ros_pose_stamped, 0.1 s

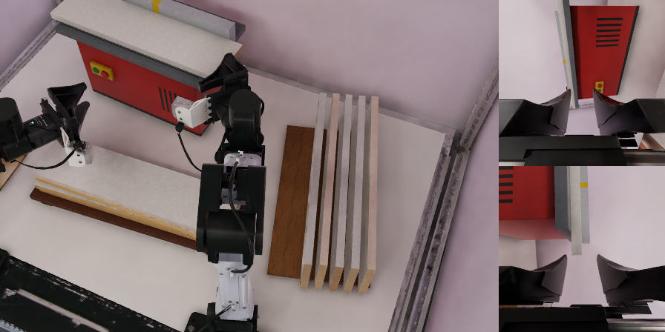R 461 -136 247, 73 69 1, 0 -1 100, 58. L 327 137 209, 84 -53 -12, -11 5 -99, 42. Camera -309 -439 1073, 55 18 -82, 31 -95 0
right_pose: {position: {x: 0.4612, y: -0.1357, z: 0.2474}, orientation: {x: 0.279, y: 0.645, z: 0.654, w: 0.279}}
right_gripper: {position: 0.0580}
left_pose: {position: {x: 0.3272, y: 0.1369, z: 0.2093}, orientation: {x: -0.366, y: 0.652, z: -0.585, w: 0.313}}
left_gripper: {position: 0.0423}

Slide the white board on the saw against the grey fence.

right_pose: {position: {x: 0.4666, y: -0.1197, z: 0.2395}, orientation: {x: 0.274, y: 0.653, z: 0.650, w: 0.275}}
right_gripper: {position: 0.0583}
left_pose: {position: {x: 0.3694, y: 0.1356, z: 0.2430}, orientation: {x: -0.304, y: 0.647, z: -0.632, w: 0.300}}
left_gripper: {position: 0.0427}
